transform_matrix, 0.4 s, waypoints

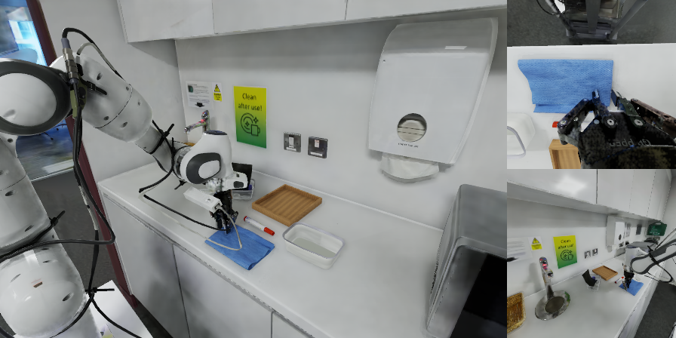R 469 30 25, 0 0 -100, -6 100 0, 34. Camera 28 -549 569, 66 64 -41, 69 -72 -2
matrix: -0.998 -0.055 -0.004 0.469 -0.055 0.998 -0.004 0.030 0.004 -0.003 -1.000 0.025; gripper: 0.034

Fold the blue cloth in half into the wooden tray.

matrix: -0.998 -0.063 -0.007 0.469 -0.063 0.998 -0.013 0.030 0.008 -0.012 -1.000 0.025
